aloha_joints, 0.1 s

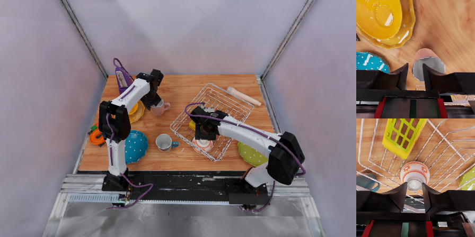R joints 47 89 65 -53 15 47, 220 -103 95, 35 -1 -94, -3 -100 0, 47. L joints -20 120 106 -66 -22 -61, 414 189 101, 27 29 -92, 68 -73 -3, 43. Camera -113 11 855, 51 3 -86, 2 -100 -2
[-0.355, 2.090, 1.850, -1.158, -0.379, -1.064, 0.47, 0.819, 1.548, 1.143, -0.926, 0.259, 0.815, 0.51]

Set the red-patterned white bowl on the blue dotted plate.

[-0.356, 2.070, 1.923, -1.256, -0.364, -1.061, 0.46, 0.766, 1.514, 1.170, -0.973, 0.244, 0.759, 0.02]
